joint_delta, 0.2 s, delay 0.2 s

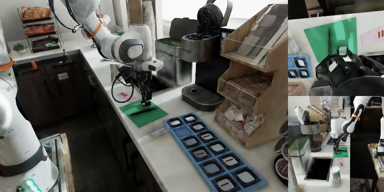R joints 2 11 13 -135 -5 146 26, 492 133 23, 0 0 -100, 14 99 0, 41. Camera 193 -551 468, 34 80 -49, 89 -44 -9

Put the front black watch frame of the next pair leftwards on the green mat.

R499499501497501502499465
